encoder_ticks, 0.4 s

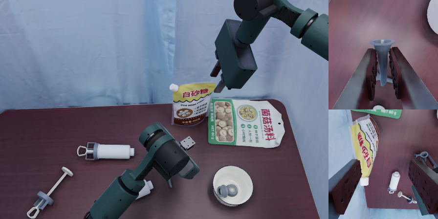R joints -140 -102 140 -41 -22 -82 -54, 574 -128 275, -1 24 -97, -100 -6 -1, 44. L joints -112 -128 138 -82 11 100 4, 429 -35 107, 21 -30 -93, -82 -57 0, 11. Camera 88 32 918, 53 -2 -85, -4 -100 0
459,889,3636,1585,1798,1113,1434,44,769,591,3621,1117,2170,3183,2090,11

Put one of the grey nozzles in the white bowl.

459,889,3636,1585,1798,1113,1434,45,773,564,3712,1192,2076,3105,2244,0
